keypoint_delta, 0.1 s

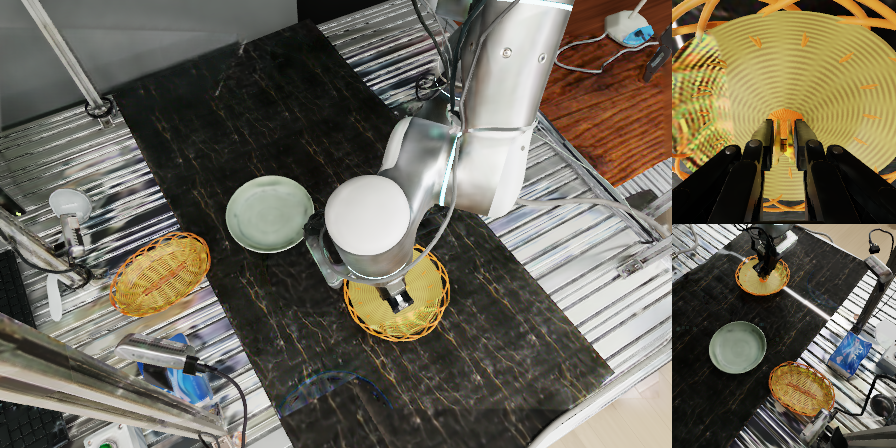R 136 852 284, 21 97 10, -47 1 88, 14. Camera 894, 3 89 46, 100 -3 0

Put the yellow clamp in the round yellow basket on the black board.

R502509502493500515507500489
